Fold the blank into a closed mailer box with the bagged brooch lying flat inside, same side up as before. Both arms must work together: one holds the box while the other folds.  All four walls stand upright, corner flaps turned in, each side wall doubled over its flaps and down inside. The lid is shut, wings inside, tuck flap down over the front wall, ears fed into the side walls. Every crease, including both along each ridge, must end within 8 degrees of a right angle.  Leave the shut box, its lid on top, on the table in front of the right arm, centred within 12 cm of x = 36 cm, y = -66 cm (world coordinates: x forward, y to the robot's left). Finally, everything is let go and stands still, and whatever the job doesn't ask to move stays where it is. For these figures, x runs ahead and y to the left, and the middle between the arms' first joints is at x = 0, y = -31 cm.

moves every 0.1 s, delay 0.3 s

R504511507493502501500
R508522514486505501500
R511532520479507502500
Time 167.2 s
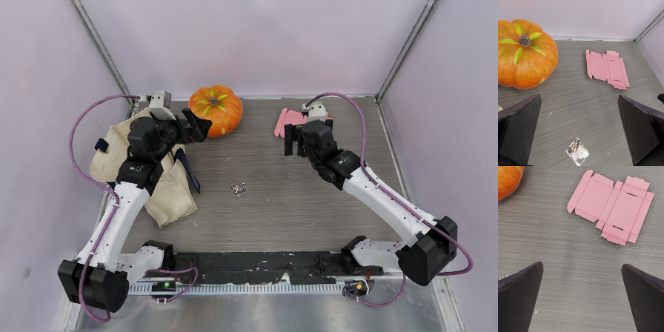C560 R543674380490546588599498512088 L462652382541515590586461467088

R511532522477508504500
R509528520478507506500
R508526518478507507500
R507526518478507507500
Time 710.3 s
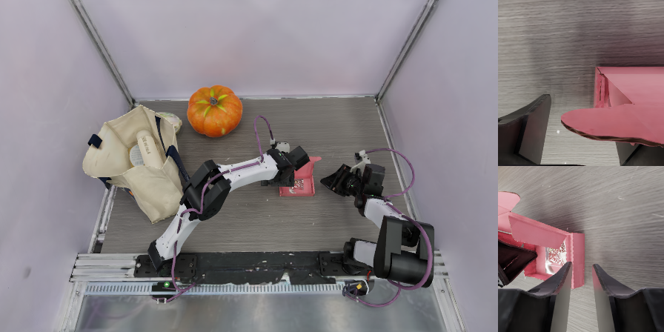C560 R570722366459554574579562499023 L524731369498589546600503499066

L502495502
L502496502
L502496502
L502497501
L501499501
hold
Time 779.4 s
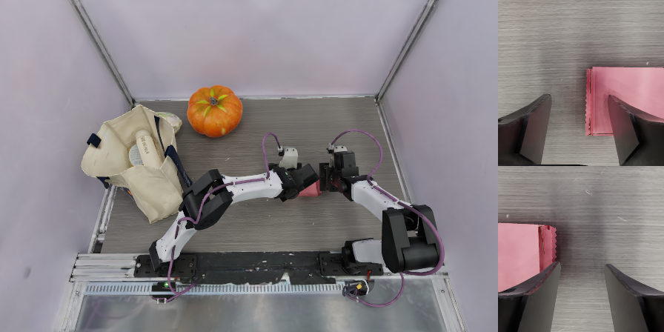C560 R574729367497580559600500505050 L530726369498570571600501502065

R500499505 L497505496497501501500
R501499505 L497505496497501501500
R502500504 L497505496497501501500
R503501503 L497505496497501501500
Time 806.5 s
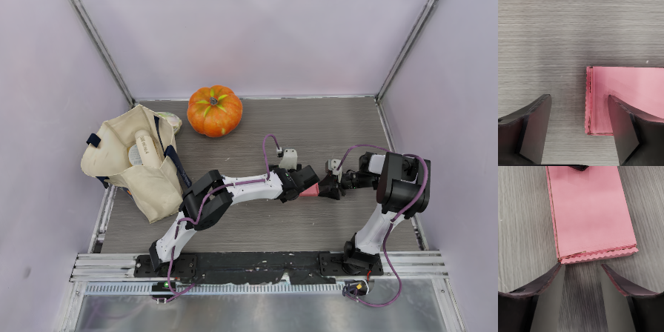C560 R565731361413548513515500599040 L530726368497570571600500504065

R498500498 L498502494498502502500
R498500499 L498502494498502502500
R498500499 L498502494498502502500
L498502494498502502500
L498502494498502502500
L498502494498502502500
L498502494498502502500
L498502494498502502500
L498502494498502502500
R499500498 L498502494498502502500
R499500497 L498502494498502502500
R499499495 L498502494498502502500
R500499495 L498502494498502502500
R501499495 L498502494498502502500
R502498495 L499502495498502502500
R502498495 L499502495498502502500
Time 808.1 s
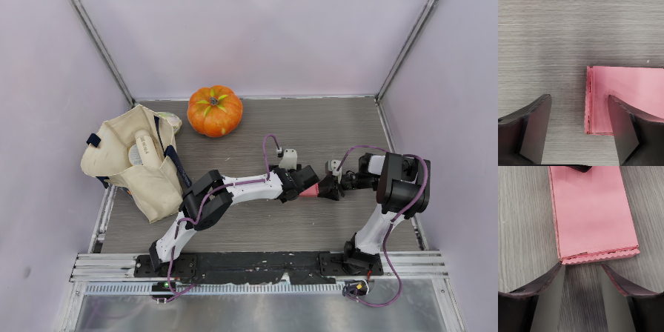C560 R564731360413547513515501599040 L530726368497570571600500504065

R503497495 L499502495498502501500
R503497495 L499502495498502501500
R504498497 L500502495498502501500
R504498497 L500502495498502501500
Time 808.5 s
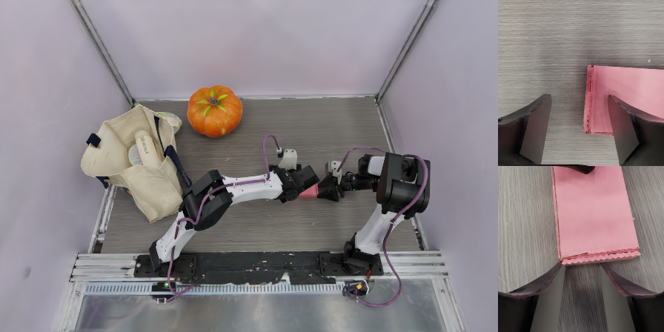C560 R563731360412546513515501599040 L530726367497570571600501504065

R504498498 L500502496498502501500
R504498498 L500502496498502501500
R504498498 L500502495498502501500
R504499498 L500502496498502501500
R504500499 L500502496
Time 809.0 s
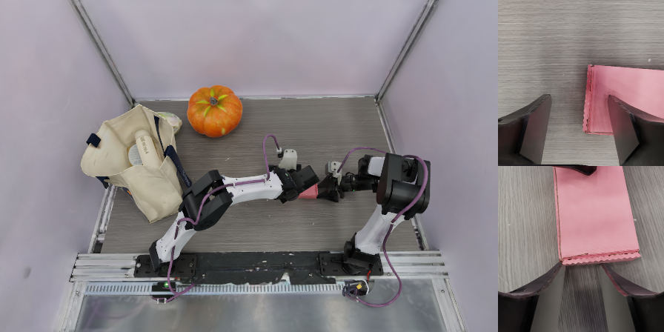C560 R563731359412545513514501599040 L530726367497570571600501504065

R504502499 L500502496
R504503499 L500502496
R503503500 L500502496
R503503500 L500502496
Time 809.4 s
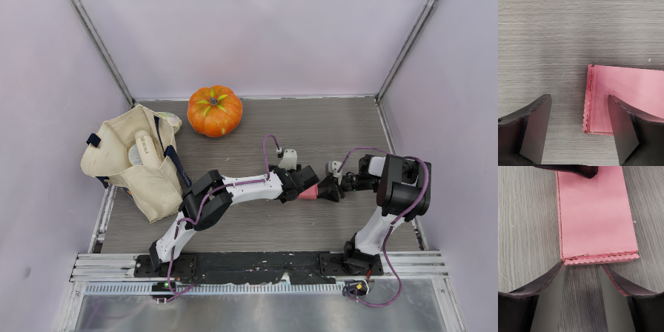C560 R563729359412545513514500599040 L530726367497570571600501504065

R503503501 L500502496
R503503501 L500502496
R503503502 L500502496
R502503502 L500502496
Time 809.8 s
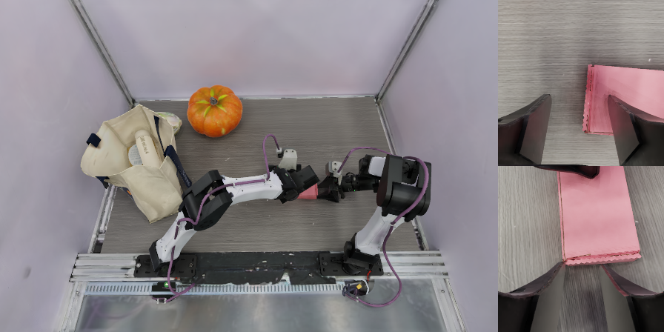C560 R563729358412545512514501599040 L530726367497570571600501504065

R502502502 L500502496
R501501502 L500502496
R501501502 L500502496
R501501502 L500502496
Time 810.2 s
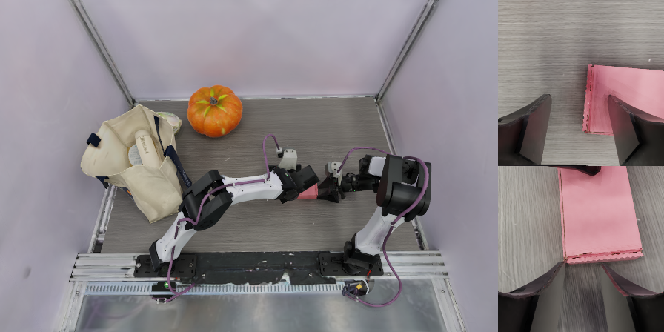C560 R563730358412547512514502599040 L530726367497570571600501504065

R500500503 L500502496
R500500502 L500502496
R500500502 L500502496
L500502496498502501500
L500502496
L500502496
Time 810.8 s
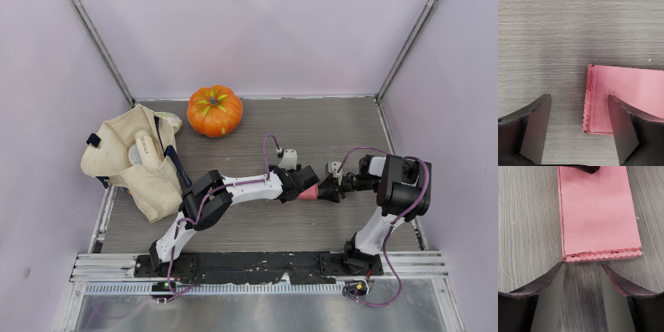C560 R564730358413547512514501599040 L530726367497570571600501504065

R500500501500503500500 L500502496
R500500500499507500500 L500502496
R500500499499507500500 L500502496
R499498498499505500500 L500502496498502501500
R499497501500503500500 L500502496
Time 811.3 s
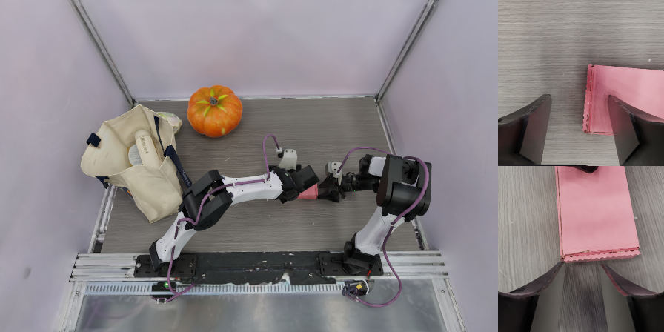C560 R564730359413547513515500599040 L530726367497570571600501504065

R498498500 L500502496
R498498499 L500502496
R498498497 L500502496
R498498497 L500502496
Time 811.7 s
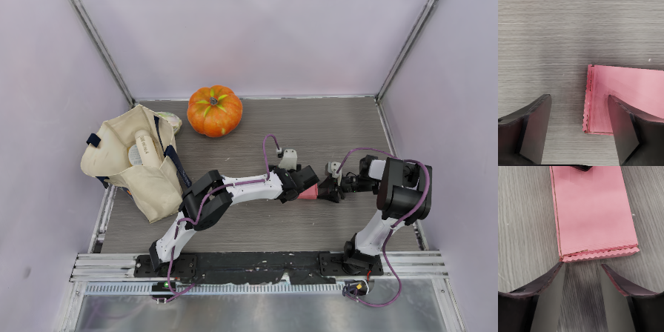C560 R564731359414548516519500598040 L530726367497570571600501504065

R498498497 L500502496
R498498497 L500502496498502501500
R499499498 L500502496
L500502496
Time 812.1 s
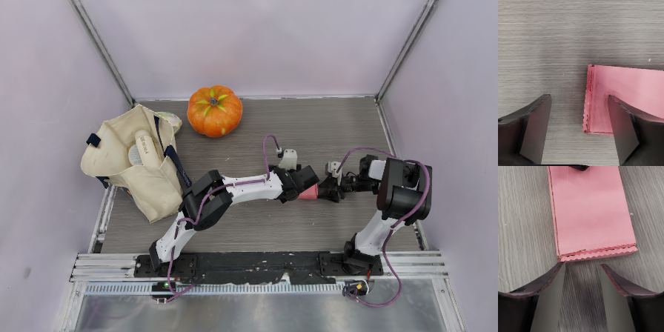C560 R564731359414548517520500598040 L530726367497570571600501504065

L500502496
L500502496
L500502496
L500502496
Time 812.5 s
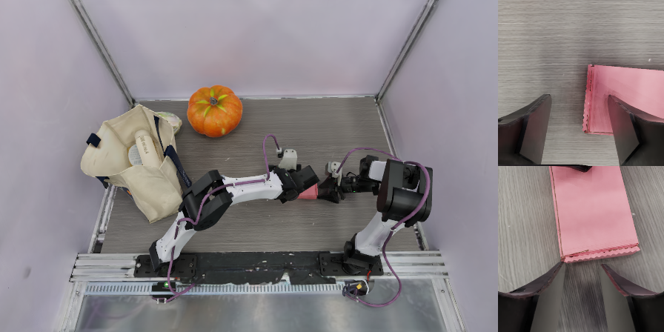C560 R564730358414548517520501598040 L530726367497570571600501504065

L500502496
R499500500 L500502496
R498500500 L500502496
R498500500 L500502496
R497500499 L500502496
R497499500 L500502496
R497499500 L500502496
R498498501 L500502496
R498498501 L500502496
R498498501 L500502496
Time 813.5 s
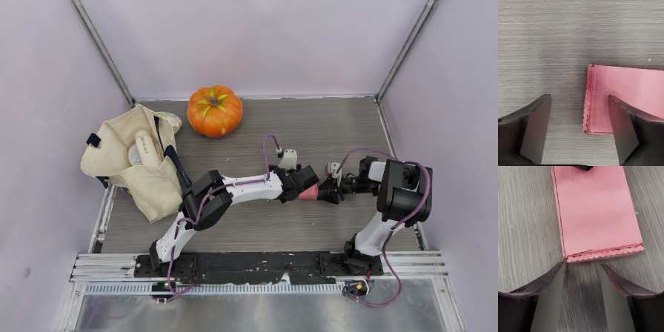C560 R564731358414548517521502598040 L530726367497570571600501504065

R498498501 L500502496
R498498501 L500502496
R499498501 L500502496
R499498501 L500502496
L500502496
L500502496
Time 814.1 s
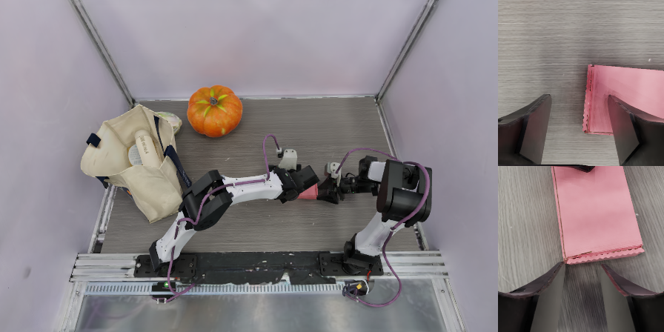C560 R563731358414548517520502598040 L530726367497570571600501504065

L500502496
R500499500 L500502496
R500499499 L500502496
R500499498 L500502496
R500498498 L500502496
R500498497 L500502496
R500498497 L500502496
R500498496 L500502496
R499499495 L500502496
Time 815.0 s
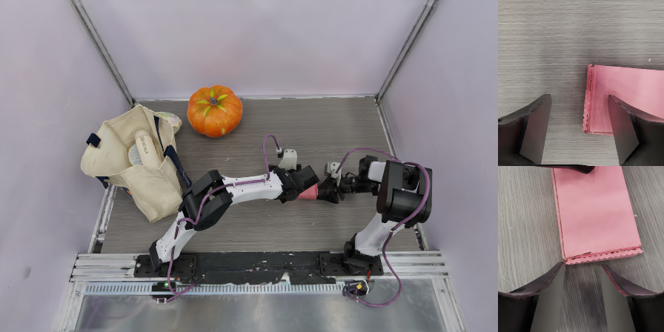C560 R563730358414548517520501598040 L530726367497570571600501504065

R500499495 L500502496
R500500496 L500502496
R500500497 L500502496
R500500497 L500502496
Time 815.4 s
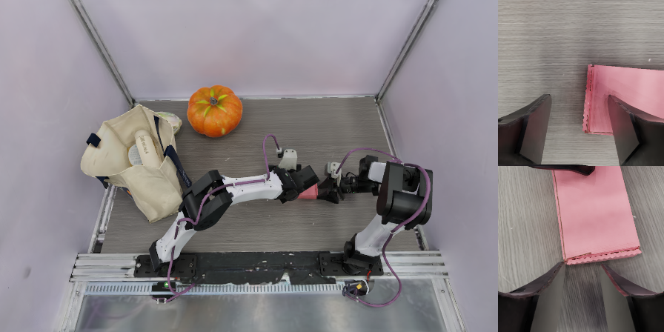C560 R563729358414548518520500598040 L530726367497570571600501504065

R500500497 L500502496
R500500497 L500502496
R500501497 L500502496
R500501498 L500502496
L500503496
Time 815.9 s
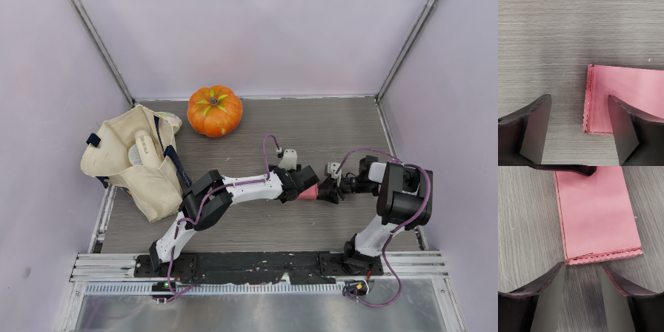C560 R563729357414548518520500598040 L530726367497570571600501504065

L500502496
L500502496
L500502496
R502501500 L500503496
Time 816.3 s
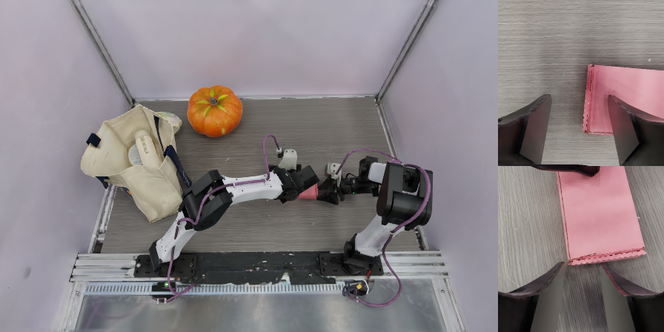C560 R563729357414548517520501598040 L530726367497570571600501504065

R504502500 L500503496498502501500
R505502500 L500503496498502501500
R506503501 L500503496
R504504502 L500503496
R503506503 L500504496498502501500
R503506505 L500504496
R503507506 L500504496498502501500
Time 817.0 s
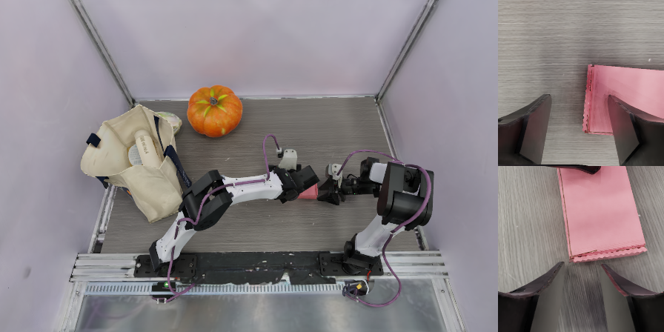C560 R564729356414548517520500598040 L530726367497570571600501504065

R503506508 L499504496498502501500
R503505509 L499505496498502502500
R503503511 L499505496498502502500
R503502512 L499505496498502502500
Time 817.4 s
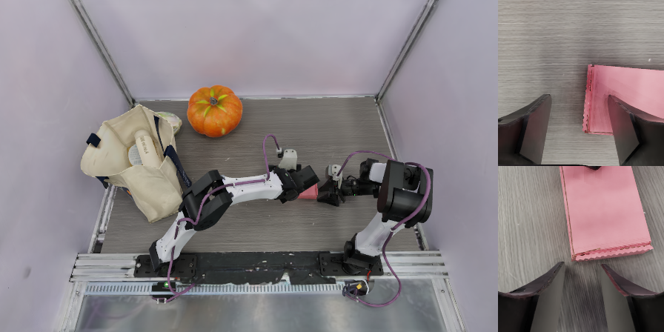C560 R564731355413547516519503598040 L530726367497570571600501504065

R503502512 L499505497498502502500
R503502511 L499505497498502501500
R502501511 L499506497498502501500
R502501511 L499506497498502502500
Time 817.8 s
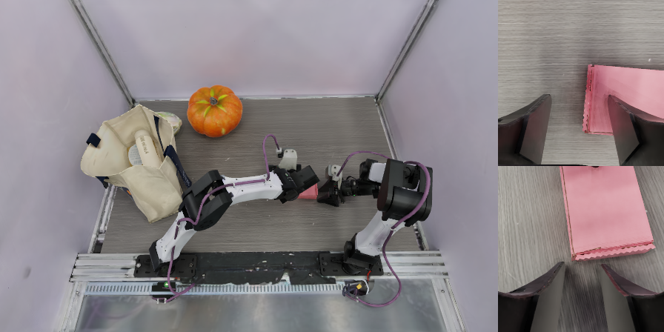C560 R564732355413547516519503598040 L530726367497570571600501504065

R502501511 L499506496498502502500
R502501510 L499506497498502502500
R502501509 L499506497498502502500
R502501509 L499506497498502502500
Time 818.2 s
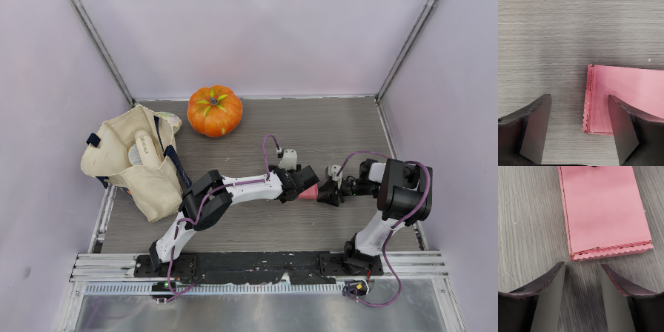C560 R564732356413547516520502598040 L530726367497570571600501504065

R501501509 L499506497498502502500
R501501508 L499506497498502502500
R501501507 L499506497498502502500
R501501504 L499506497498502502500
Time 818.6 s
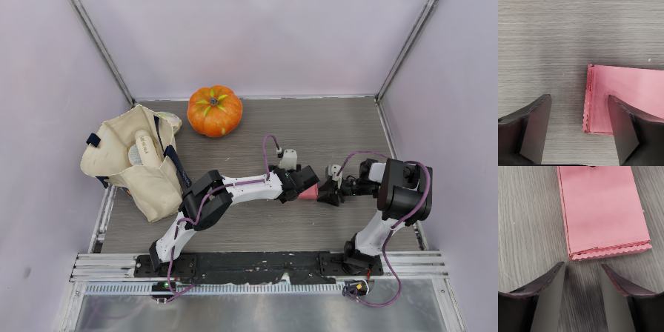C560 R564732356413547517520502598040 L530726367497570571600501504065

L499506497498502502500
L499506497498502502500
L499506497498502502500
L499506497498502502500
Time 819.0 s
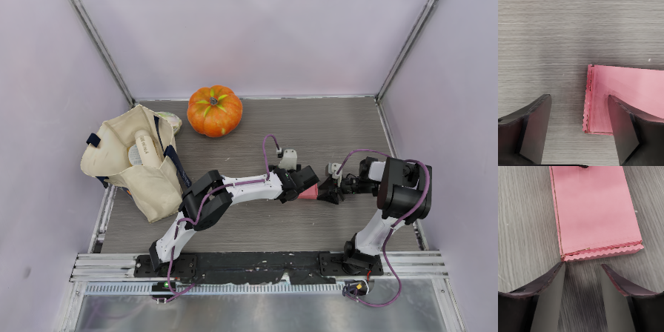C560 R564732358414547517521501598040 L530726367497570571600501504065

L499506497498502502500
L499507497498502502500
R501500498 L499507497498502502500
R501500498 L499508497498502502500
R501500498 L499509497498502502500
R501500498 L499510497498502502500
R501500498 L499510497498502502500
R501500498 L499511497498502502500
R501500498 L499512497498502502500
R500500498 L499512497498502502500
R500500498 L499513497498502502500
R500500498 L499513497498502502500
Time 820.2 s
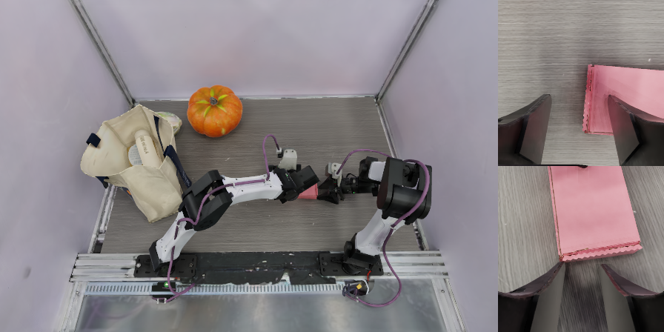C560 R564732359414547518520501598040 L530726367497570571600501504065

R499500498 L499513497498502502500
R499500498 L499513497498502502500
L499513497498502502500
L499513497498502502500
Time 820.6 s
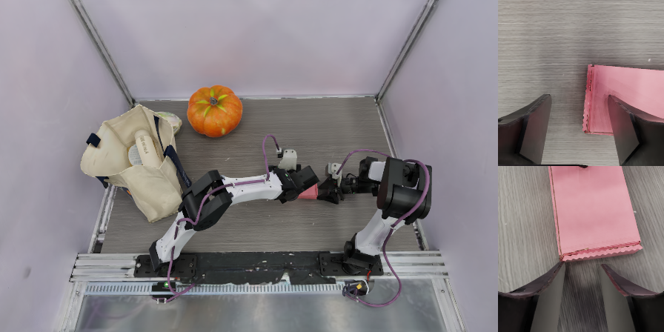C560 R564732358414547518520501598040 L530726367497570571600501504065

R498500498 L499513497497502502500
R498500498 L499513497497502502500
R498500498 L499513497497502502500
R498500499 L499513497497502502500
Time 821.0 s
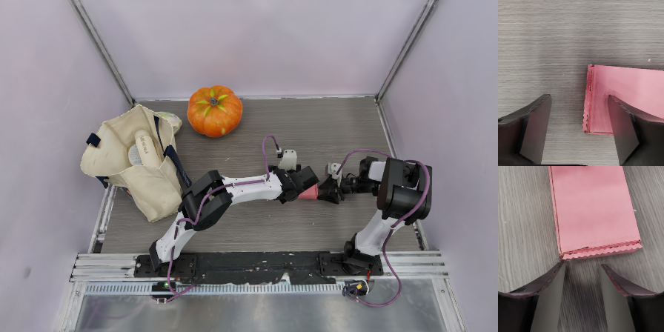C560 R564732358414548517520500598040 L530726367497570572600500504065

L499513497497502502500
L499513497497502502500
L499513497497502502500
L499513497497502502500
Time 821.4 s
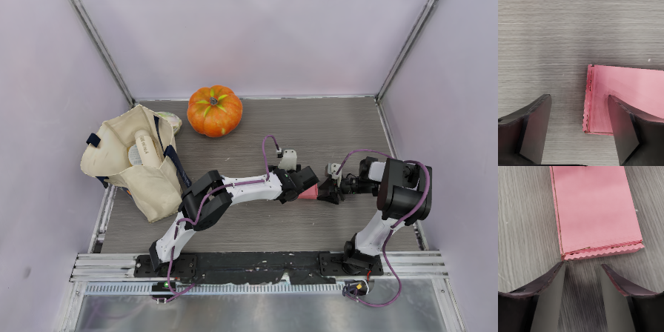C560 R564732358414548517520501598040 L530726367497570572600500504065

L499513497497502502500
R498500501 L499513497497502502500
R498500501 L499513497497502502500
R498500501 L499513497497502502500
R498500501 L499513497497502502500
L499513497497502502500
L499513497497502502500
L499513497497502502500
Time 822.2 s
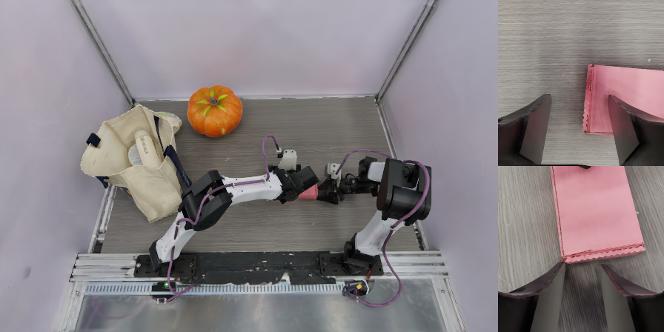C560 R563732358414548517520501598040 L530726367497570572600500504065

L499513497497502502500
L499513497497502502500
L499513497497502502500
L499513497497502502500
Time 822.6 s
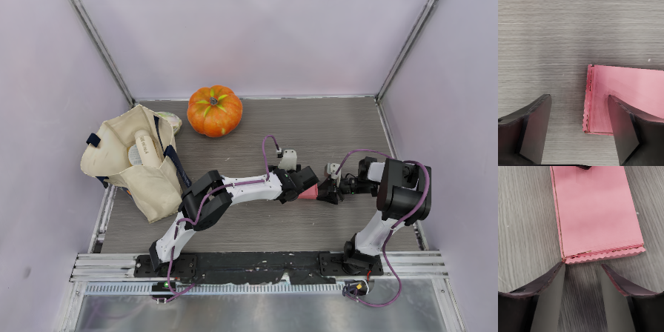C560 R563732358414548517520501598040 L530726367497570572600500504065

L499513497497502502500
L499513497497502502500
L499513497497502502500
L499513497497502502500
L499513497497502502500
L499513497497502502500
L499513497497502502500
R500500499 L499513497497502502500
L499513497497502502500
L499513497497502502500
R500500498 L499513497497502502500
L499513497497502502500
R500500498 L499513497497502502500
R500500498 L499513497497502502500
R500499497 L499513497497502502500
R500499497 L499513497497502502500
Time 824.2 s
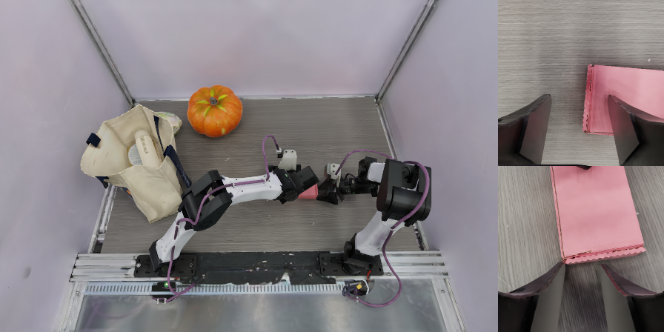C560 R563732358414548518520501598040 L530726367497570572600500504065

R500499496 L499513497497502502500
R500499496 L499513497497502502500
R500499497 L499513497497502502500
R500499497 L499513497497502502500
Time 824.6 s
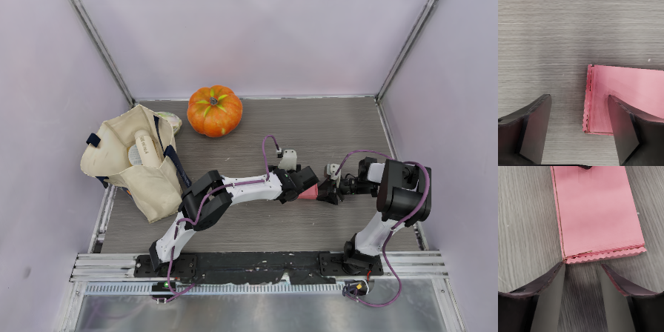C560 R563732358414548518520500598040 L530726367497570572600500504065

R500499498 L499513497497502502500
R500499498 L499513497497502502500
R500499498 L499513497497502502500
R500499498 L499513497497502502500
R500499498 L499513497497502502500
R500499498 L499513497497502502500
L499513497497502502500
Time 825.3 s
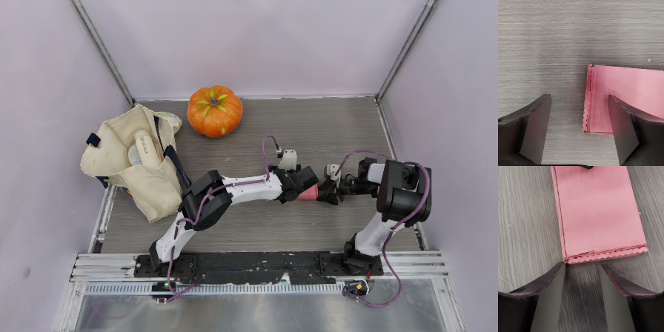C560 R563732357414548518520500598040 L530726367497570572600500504065

L499513497497502502500
L499513497497502502500
L499513497497502502500
L499513497497502502500
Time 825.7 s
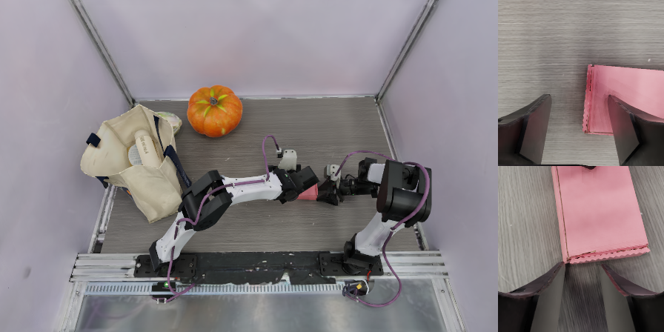C560 R563732357414548517520500598040 L530726367497570572600500504065

L499513497497502502500
L499513497497502502500
L499513497497502502500
L499513497497502502500
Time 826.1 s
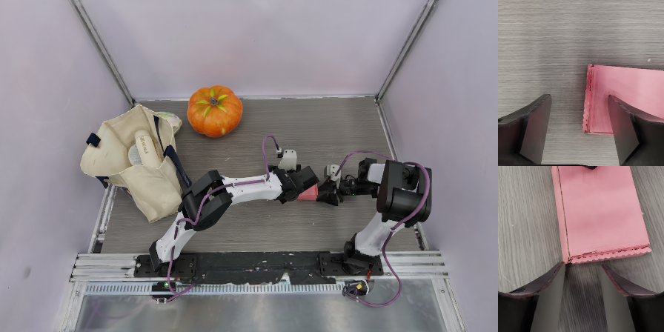C560 R563732357414548517520501598040 L530726367497570572600500504065

L499513497497502502500
R501499501 L499513497497502502500
R500499499 L499513497497502502500
L499513497497502502500
R500499498 L499513497497502502500
R500499499 L499513497497502502500
R500499500 L499513497497502502500
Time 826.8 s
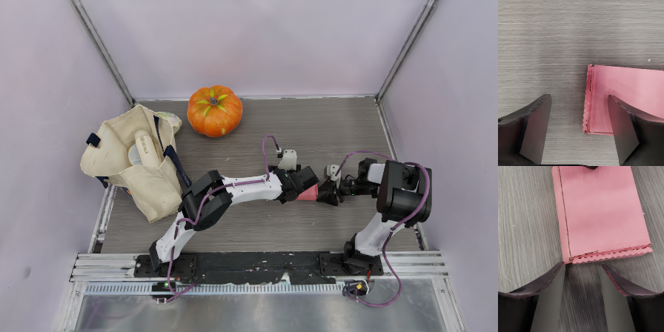C560 R563732356414548517520501598040 L530726367497570572600500504065

R500498500 L499513497497502502500
R500497500 L499513497497502502500
R500497499 L499513497497502502500
R500497499 L499513497497502502500
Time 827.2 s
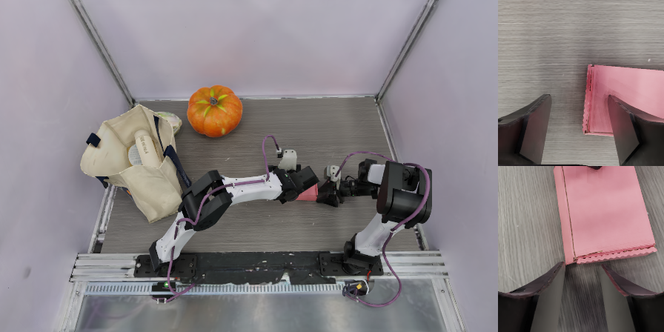C560 R563732355414548516520502598040 L530726367497570572600500504065

R501498500 L499513497497502502500
R501498500 L499513497497502502500
L499513497497502502500
L499513497497502502500
